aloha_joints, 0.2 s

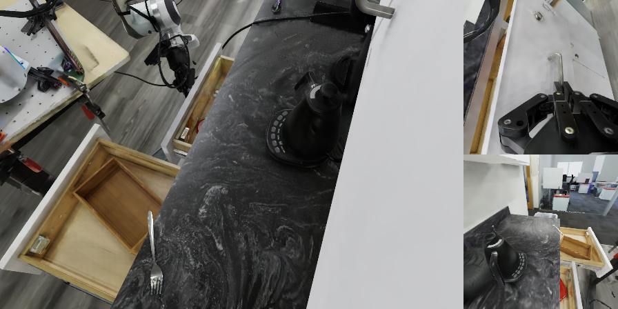R joints 54 78 25 -91 -91 90 50, 296 401 -132, 79 -46 -41, -56 -24 -79, 10. Camera 844 22 714, -30 33 -90, 75 66 -1
[0.951, 1.364, 0.428, -1.592, -1.581, 1.566, 0.868, 0.11]

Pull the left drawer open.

[0.958, 1.336, 0.462, -1.691, -1.548, 1.558, 0.954, 0.00]
